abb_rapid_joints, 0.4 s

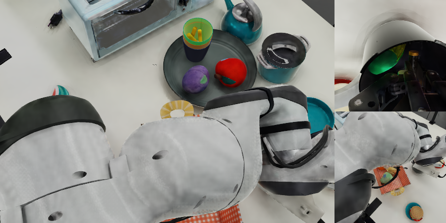R joints -25 49 8 -89 17 139 -48, 686 -171 56, 12 27 -96, -27 94 23, 13. Camera 280 -258 960, 28 35 -89, 78 -63 0
MoveAbsJ [-25.1,49.1,8.4,-88.8,17.4,139.3,-47.7], vmax, fine, tool0;
g_MoveTo 13.2;

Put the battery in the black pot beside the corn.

MoveAbsJ [-25.2,50.7,9.0,-87.2,18.0,140.6,-48.3], vmax, fine, tool0;
g_MoveTo 28.2;
